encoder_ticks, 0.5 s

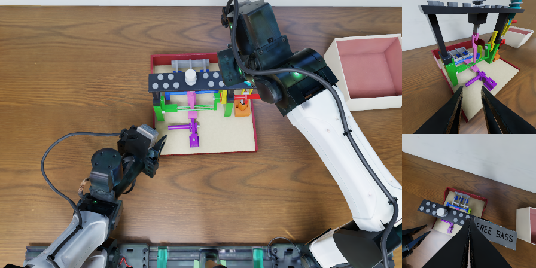R joints 32 96 106 -58 10 9, 392 -44 316, 64 19 -74, 33 -94 4, 0. L joints -14 63 7 35 19 5, 286 128 115, 78 -51 -35, -54 -84 3, 31. Camera 24 27 900, 32 0 -95, 0 -100 0
2415,3142,3248,1390,2159,2150,0,1889,2768,2131,2442,2268,2106,31

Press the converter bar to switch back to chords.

2323,3062,3202,1425,2055,2061,0,1889,2768,2131,2442,2268,2106,31
